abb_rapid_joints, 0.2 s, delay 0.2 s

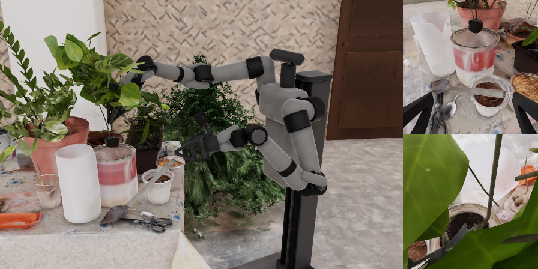R joints -75 17 -29 -57 22 54 -47, 726 -104 312, 55 45 -70, 70 -71 9, 7. L joints -4 31 14 -147 38 61 -31, 536 102 248, 65 -71 -26, -74 -67 0, 89. Torso joints 560. Base. Camera 1064 1275 764, -43 -84 -34, -89 45 0
T_ROB_R: MoveAbsJ [-75.1,17.3,-29.1,-56.7,21.6,53.6,-47.4], vmax, fine, tool0;
T_ROB_R: g_MoveTo 7.4;
T_ROB_L: MoveAbsJ [-3.6,30.8,13.9,-146.9,38.1,61.2,-31.2], vmax, fine, tool0;
T_ROB_L: g_MoveTo 89.3;
Set_torso [560.0];
Set_base [0.0,0.0,0.0];

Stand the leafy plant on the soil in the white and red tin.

T_ROB_R: MoveAbsJ [-73.4,15.4,-31.0,-53.6,18.6,52.1,-48.9], vmax, fine, tool0;
T_ROB_R: g_MoveTo 5.4;
Set_base [-0.1,-0.1,0.0];
